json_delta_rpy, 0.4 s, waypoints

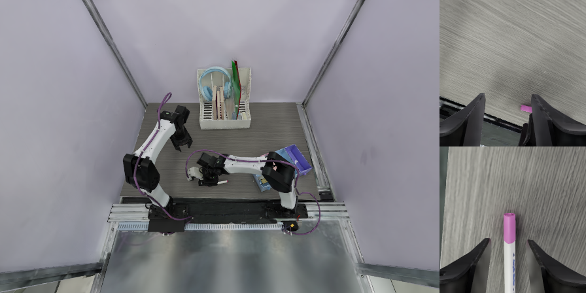R 146 96 49, -10 47 -88, 98 18 -2, 34. L 299 221 170, 18 12 -98, 49 -87 -1, 42. Camera -167 10 966, 50 2 -86, 0 -100 -3

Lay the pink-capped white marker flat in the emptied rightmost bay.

{"right": {"position": {"x": -0.9, "y": 3.0, "z": -27.9}, "rotation": {"roll": 0.5, "pitch": -0.5, "yaw": 0.5}, "grip": 0.39}, "left": {"position": {"x": 0.2, "y": -0.1, "z": 0.1}, "rotation": {"roll": 0.0, "pitch": -0.1, "yaw": 0.0}, "grip": 0.46}}
